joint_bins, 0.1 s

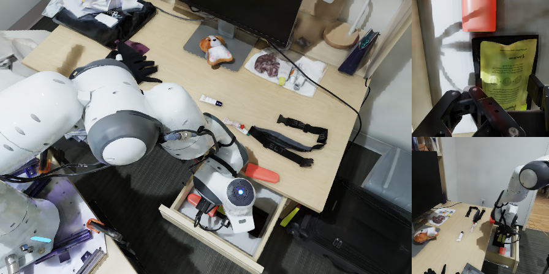R joints -17 67 -12 -100 61 161 -6, 473 -309 -147, 9 7 -99, 95 29 10, 56. Camera 231 -433 931, 30 34 -89, 74 -67 0

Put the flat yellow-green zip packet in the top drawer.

128 129 128 129 128 128 128 49
